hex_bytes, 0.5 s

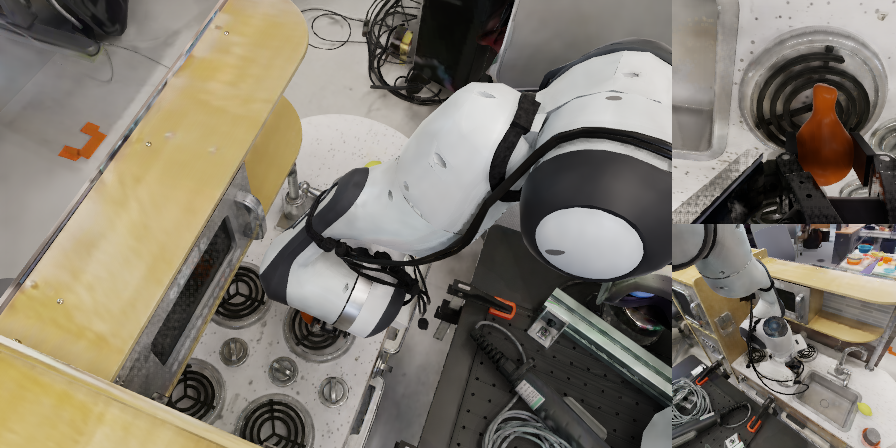R -27 981 388, -29 96 -2, -17 -7 -98, 42. Camera 1044, 0 87 50, 100 0 0

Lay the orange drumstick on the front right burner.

8368058CB800800800F5D
